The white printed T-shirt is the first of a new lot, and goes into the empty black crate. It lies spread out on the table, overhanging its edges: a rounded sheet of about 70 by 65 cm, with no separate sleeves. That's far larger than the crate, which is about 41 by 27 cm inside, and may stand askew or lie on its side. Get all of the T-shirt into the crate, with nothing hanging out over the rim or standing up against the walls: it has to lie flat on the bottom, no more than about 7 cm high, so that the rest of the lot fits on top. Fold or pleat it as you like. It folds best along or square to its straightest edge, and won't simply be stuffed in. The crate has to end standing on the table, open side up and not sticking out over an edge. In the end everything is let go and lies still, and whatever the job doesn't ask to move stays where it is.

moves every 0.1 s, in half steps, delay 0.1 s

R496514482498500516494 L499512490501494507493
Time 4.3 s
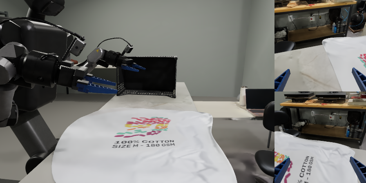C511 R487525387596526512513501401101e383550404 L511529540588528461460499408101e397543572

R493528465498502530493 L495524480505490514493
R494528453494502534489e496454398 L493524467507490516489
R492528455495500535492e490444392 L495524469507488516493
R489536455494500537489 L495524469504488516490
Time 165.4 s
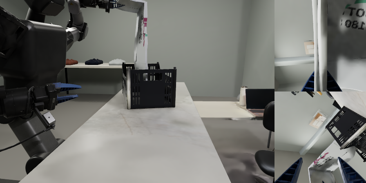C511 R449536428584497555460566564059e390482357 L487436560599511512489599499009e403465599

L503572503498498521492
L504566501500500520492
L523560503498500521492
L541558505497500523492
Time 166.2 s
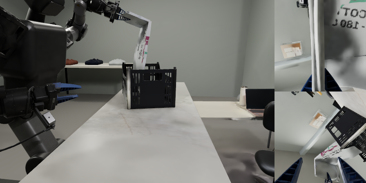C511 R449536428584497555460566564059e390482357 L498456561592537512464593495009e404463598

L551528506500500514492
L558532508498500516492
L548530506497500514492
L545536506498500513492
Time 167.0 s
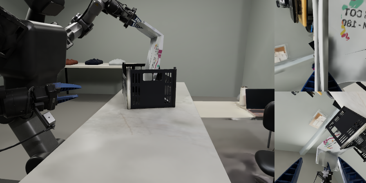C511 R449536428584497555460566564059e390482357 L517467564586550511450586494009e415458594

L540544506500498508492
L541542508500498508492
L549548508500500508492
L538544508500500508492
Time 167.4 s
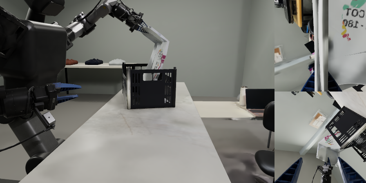C511 R449536428584497555460566564059e390482357 L525474565583554511446584493009e419457593

L544534508
L559530507
L540524506
L538522508
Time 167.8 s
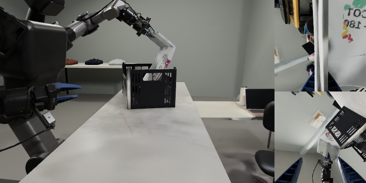C511 R449536428584497555460566564059e390482357 L535480566582556511444583493009e424456590

L556522509500500497492
L559534509
L545536509500500497492
L535532508
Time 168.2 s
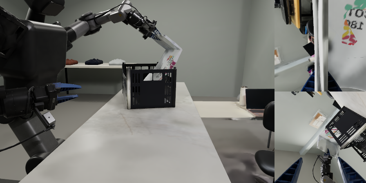C511 R449536428584497555460566564059e390482357 L546485567583554510446584494009e430457587

L518522505
L514518503501498499492
L517518503
L517522503500500500492
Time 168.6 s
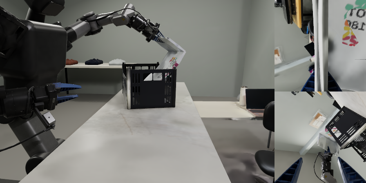C511 R449536428584497555460566564059e390482357 L550488568584553511447585494009e432457586

L513518504
L510516504500500497492
L511516503
L510516502
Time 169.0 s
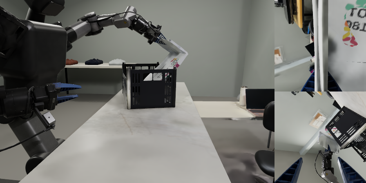C511 R449536428584497555460566564059e390482357 L552491568585551511449586494009e434458586

L511514503
L507512502
L503508503
L500506503
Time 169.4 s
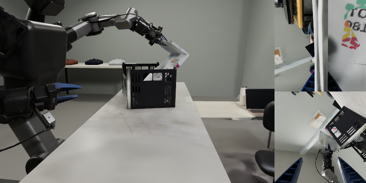C511 R449536428584497555460566564059e390482357 L554492568585551511449586494009e434458585

L500506503
L500506500
L500506500
hold
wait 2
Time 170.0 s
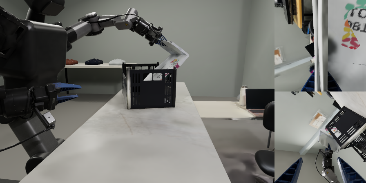C511 R449536428584497555460566564059e390482357 L554493568585552511449586494009e434458585

hold
L476510495500500506492
L451518492498500513492
L439518492497500517492
L442510492497502514492
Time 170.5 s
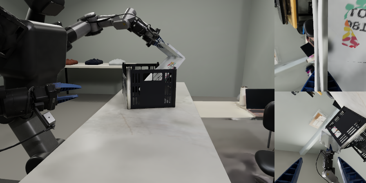C511 R449536428584497555460566564059e390482357 L546497567580559511442581493009e432458587

L441508491497502517492
L438508491498500521492
L437510489498500524492
L435512491497500525492
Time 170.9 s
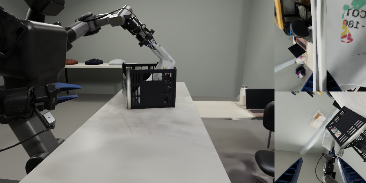C511 R449536428584497555460566564059e390482357 L533500566570570509430571492009e428457589

L442516492497500525492
L453516492497500523492
L463514494495500518492
L477508497498500510492
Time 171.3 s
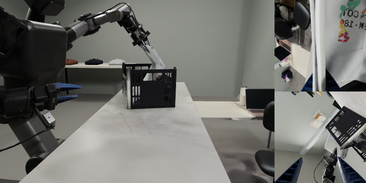C511 R449536428584497555460566564059e390482357 L523503564558581507419558490009e427457589

L484508498500500508492
L482512498500500511492
L482512498498500510492
L484512498500500508492
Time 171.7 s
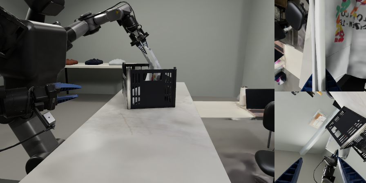C511 R449536428584497555460566564059e390482357 L520505564554584507417554489009e428457588

L486512497500500508492
L486512500500500508492
L486512500500500508492
L486512500500500508492
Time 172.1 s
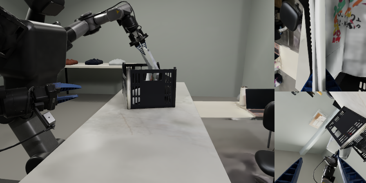C511 R449536428584497555460566564059e390482357 L518507564549587506414549489009e428456588

L490508501
L494504503
L496504501
L496504501
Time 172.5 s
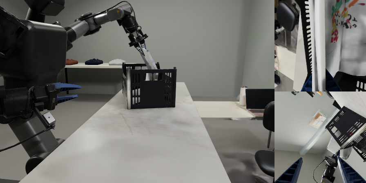C511 R449536428584497555460566564059e390482357 L517508564547588506413548489009e429456588

L496504501
L497502500
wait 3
L469502497498500516492
L438502491495502530492
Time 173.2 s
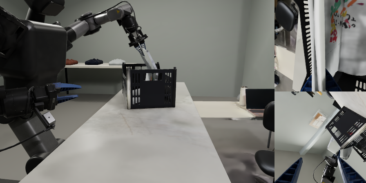C511 R449536428584497555460566564059e390482357 L514509563542590506410543489009e429456588

L455496494495500521492
L459506492495500521492
L444520491497500528492
L456518492498500521492
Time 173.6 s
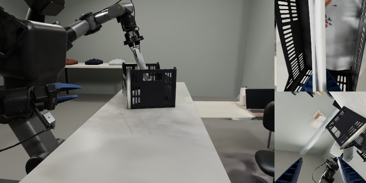C511 R449536428584497555460566564059e390482357 L504511562526596503404526488009e430455587

L465526495497500517492
L459540492495500521492
L466536497498500518492
L484540498498502513492
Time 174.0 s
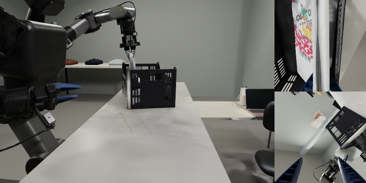C511 R449536428584497555460566564059e390482357 L494518561509600501401509488009e431454585

L496554499498500513492
L508562500498498513492
L518558502498500510492
L521550502498500507492
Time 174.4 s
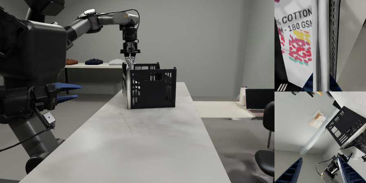C511 R449536428584497555460566564059e390482357 L495530561501600500401501488009e435455582

L517542503500500506492e524496476
L516534502e520494478
L511514503500498500492
L511512500499500501492
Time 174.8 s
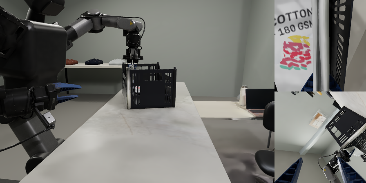C511 R449536428584497555460566564059e390482357 L497536561497600500401497488009e439455579

L511514500
L510516499501500501492
L508514500
L508514500499500501492
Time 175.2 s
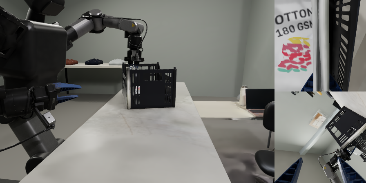C511 R449536428584497555460566564059e390482357 L498539561495600500401495489009e442455577

L510512502e510494485
L511512500e512492483
L508506500
L507502499
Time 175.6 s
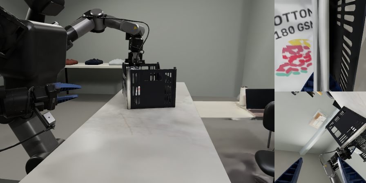C511 R449536428584497555460566564059e390482357 L499542562494600499401494488009e443455575

L506498497
L506498497
L504498499
L504498499
L504498499
hold
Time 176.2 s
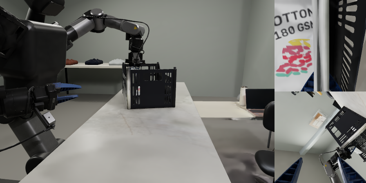C511 R449536428584497555460566564059e390482357 L499542561494600499401494489009e444455575

hold
L513498502500498500514
L525498503501498499514
L525502503501498499532
L521504502500500500523
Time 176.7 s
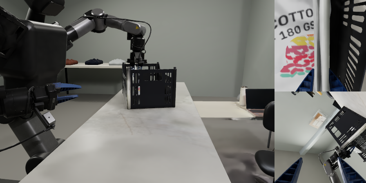C511 R449536428584497555460566564059e390482357 L503542562496600500401496487031e446456573

L530508505499500499530
L538510505500500497519
L545516506500500494514
L552522505502500493505
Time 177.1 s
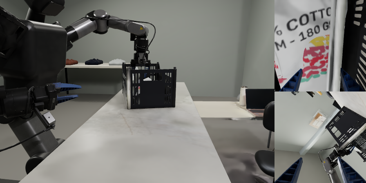C511 R449536428584497555460566564059e390482357 L511543563499600500401499488063e450459569

L551528506502498493505e530520468
L549532505500500492500e529524469
L542538512503500492500
L538544510503498492500
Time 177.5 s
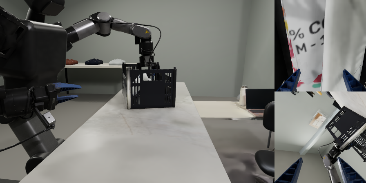C511 R449536428584497555460566564059e390482357 L521548564505600500401505488067e455462564

L530550505502498493500
L524550502500500494500
L513552502
L507550502500500497500
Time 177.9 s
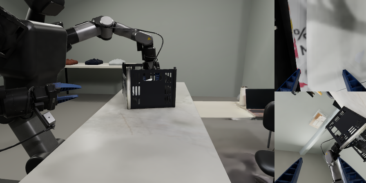C511 R449536428584497555460566564059e390482357 L527557565510599501401510488068e458468562

L501532501
L496530501
L496532501
L494534500500500500500
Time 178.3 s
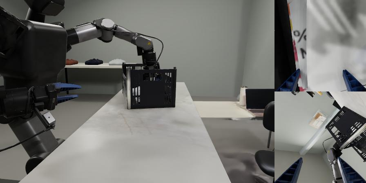C511 R449536428584497555460566564059e390482357 L529564565513599501402513487068e459472562

L493524498
L492522500
L491524503
L490524501
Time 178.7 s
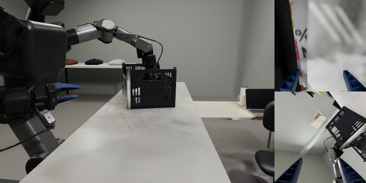C511 R449536428584497555460566564059e390482357 L529567565514599501402514487069e459473562

L490524501501500501500
L492524500
L489526500
L490520501
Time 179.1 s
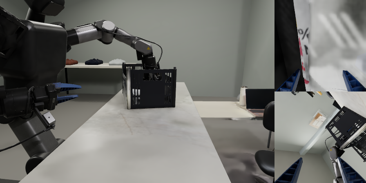C511 R449536428584497555460566564059e390482357 L529570565515599502402515487068e460474562

L492512500
L492508500
L492508500
L492508500
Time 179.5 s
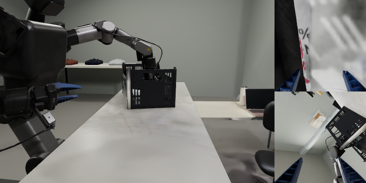C511 R449536428584497555460566564059e390482357 L529570565515599502402515487068e460475561

L492508500
L492508500
L492508500
L492508500
L492508500
L492508500
L492508500
L492508500
L492508500
L492508500
L493506501
L487500501
L483492500500502503500
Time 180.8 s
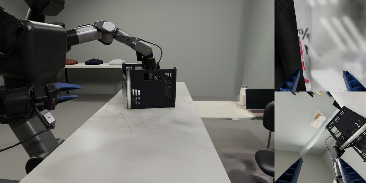C511 R449536428584497555460566564059e390482357 L528571565514599502402514487068e460474562

L486482500
L493476501
L496474501
L499474501
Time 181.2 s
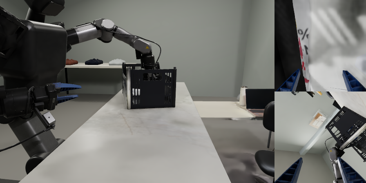C511 R449536428584497555460566564059e390482357 L527567565513599502402513488068e458471563

L497464500
L497456500
L497442500500500497500
L496432501501500496500
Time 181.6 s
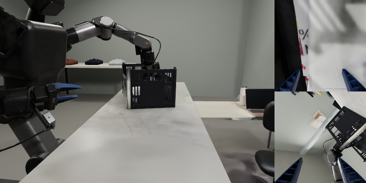C511 R449536428584497555460566564059e390482357 L526559565513599502402513488068e456466564

L497426500500500494500
L497426500500500494500
L497454500
L500482500
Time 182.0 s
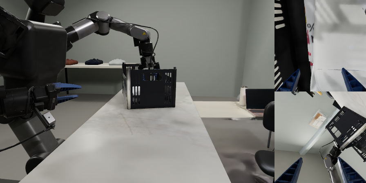C511 R449536428584497555460566564059e390482357 L525546564517599502402517488068e452460566

hold
hold
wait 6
L497502523500500500479
L495502547500500500479
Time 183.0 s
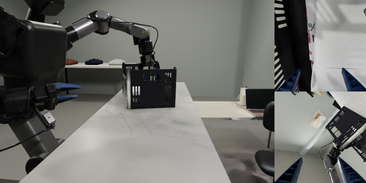C511 R449536428584497555460566564059e390482357 L525545566517599502402517489059e451459568

L489508558500498503467
L486514555500498503477
L486518552500498503470
L488522551499498504481
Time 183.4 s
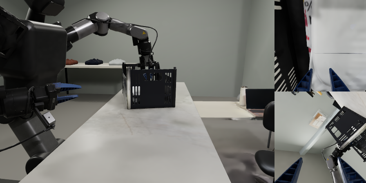C511 R449536428584497555460566564059e390482357 L523547578515599503402515489017e450462571

L491534534497500503484
L494544520499498501494
L497550506
L497552500
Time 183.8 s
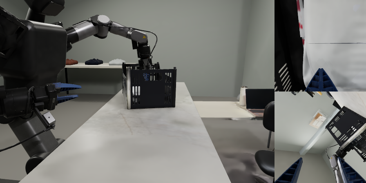C511 R449536428584497555460566564059e390482357 L522555583514599502402514487000e451466572

L499552496
L497552494
L497552494
L497552497
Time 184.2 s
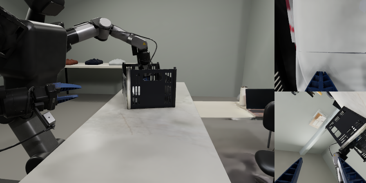C511 R449536428584497555460566564059e390482357 L521565583514599502402514487000e453470572

L496550496
L493548496
L493530496
L483516497
